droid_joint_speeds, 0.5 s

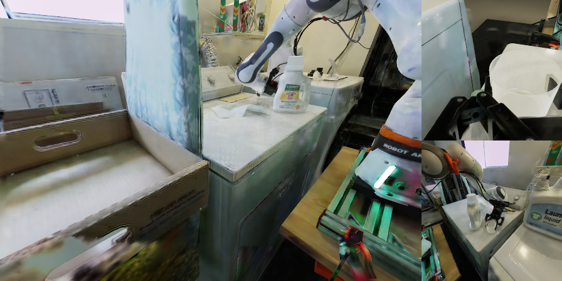R joints -21 47 8 -86 -42 70 -27, 413 -283 30, -86 -39 -33, -41 91 1, 63. Camera 49 639 247, 66 -59 -46, -67 -74 -1

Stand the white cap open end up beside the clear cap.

[0.01, -0.01, 0.01, 0.04, 0.00, -0.05, -0.03, 0.00]
